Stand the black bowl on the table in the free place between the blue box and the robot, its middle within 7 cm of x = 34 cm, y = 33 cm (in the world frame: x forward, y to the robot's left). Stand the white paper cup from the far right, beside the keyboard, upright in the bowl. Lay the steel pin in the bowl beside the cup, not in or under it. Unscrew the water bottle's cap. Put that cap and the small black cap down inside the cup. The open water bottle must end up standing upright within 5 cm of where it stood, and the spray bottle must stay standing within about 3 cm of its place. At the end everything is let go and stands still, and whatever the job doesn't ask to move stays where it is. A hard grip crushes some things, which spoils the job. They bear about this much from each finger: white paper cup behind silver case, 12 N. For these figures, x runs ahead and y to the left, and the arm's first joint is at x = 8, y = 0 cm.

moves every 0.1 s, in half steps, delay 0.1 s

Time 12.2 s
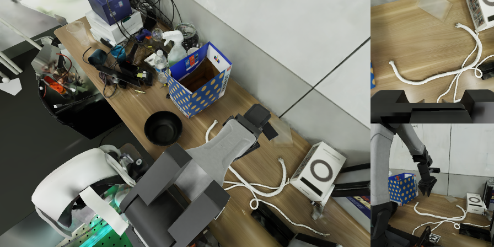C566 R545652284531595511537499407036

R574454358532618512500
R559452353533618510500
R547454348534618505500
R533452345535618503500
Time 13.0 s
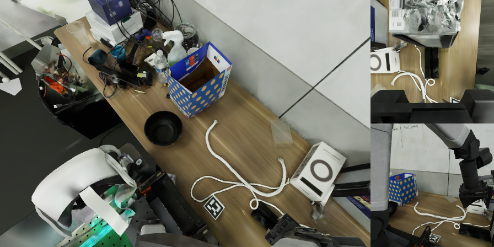C566 R569644225533594492423522441036

R463474344533612493500
R477478354529600486500
R497480363525588481500
R536486377521572474505
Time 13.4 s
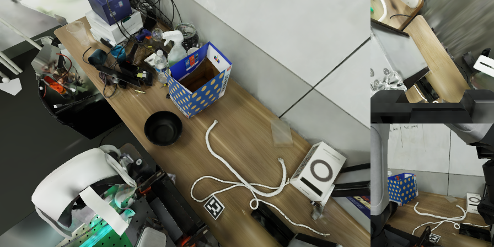C566 R566642194530594482405530497036

R577492380515558469505
R605500377509550465505
R609500373507546464500
R600498366505544465500
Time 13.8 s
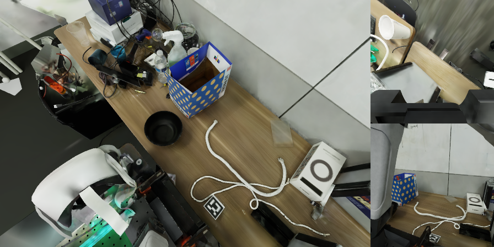C566 R574644173532591476412539527042

R591496358505544466500
R582496357503542467500
R570500361502540470500
R557500383502532474500
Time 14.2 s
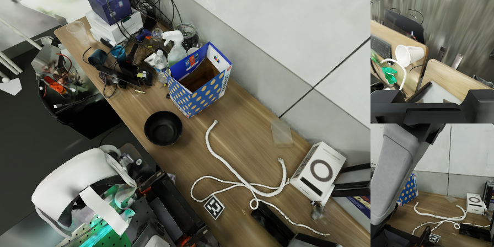C566 R587647149538586467426550545042

R546500400503526478500
R528494441503516484500
R516490473504508488500
R508490497504504492500
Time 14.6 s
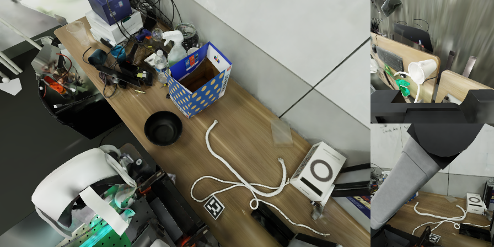C566 R593649133540583461436556553042

R510490503504502494500
R509490501504502494500
R510490503504502494500
R506494504504500494500
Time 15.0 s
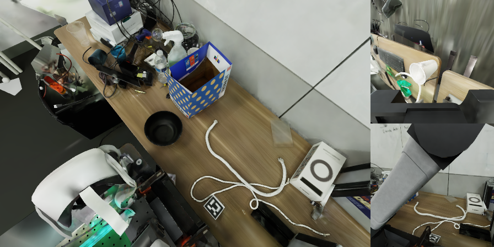C566 R593648133541582460438557554042

R503500508
R502500506
hold
hold
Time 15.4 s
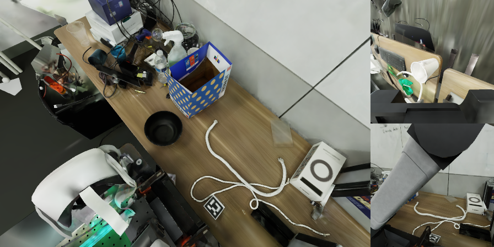C566 R594647133542582462439557555042

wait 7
R497502499
hold
hold
hold
hold
hold
R512508492497500497500
R524512479491500493500
